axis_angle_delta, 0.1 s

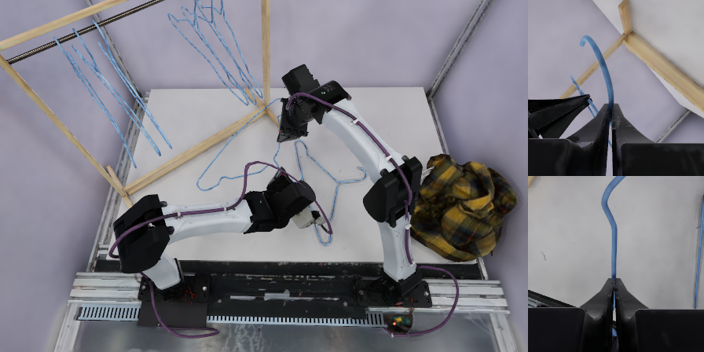R 390 7 214, 36 38 -85, 4 -92 -39, 3. L 288 1 183, 80 -22 -56, -31 65 -69, 4. Camera -160 16 962, 49 4 -87, 3 -100 -3

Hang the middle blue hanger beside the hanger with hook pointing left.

right gripper: 1.7
left position: -0.1 0.0 0.2; rotation: -0.91 -0.01 -0.41 0.6; gripper: 0.0
